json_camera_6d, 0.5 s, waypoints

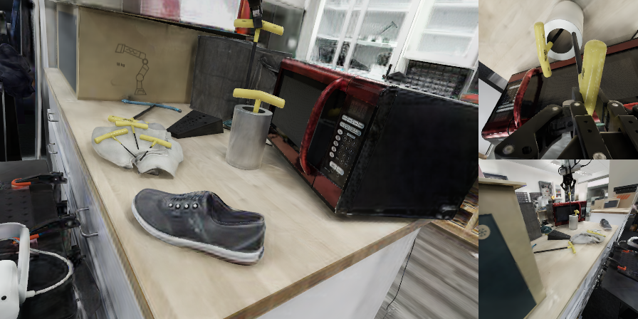R 48 -347 723, 15 97 18, 15 -20 97, 19. Camera 307, 18 -91 -38
{"arm": {"position": [0.048, -0.347, 0.723], "rotation": [-0.978, 0.116, 0.175, 0.150, -0.202, 0.968], "gripper": 0.019}}

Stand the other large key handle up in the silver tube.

{"arm": {"position": [0.058, -0.332, 0.708], "rotation": [-0.987, 0.119, 0.104, 0.076, -0.220, 0.972], "gripper": 0.000}}
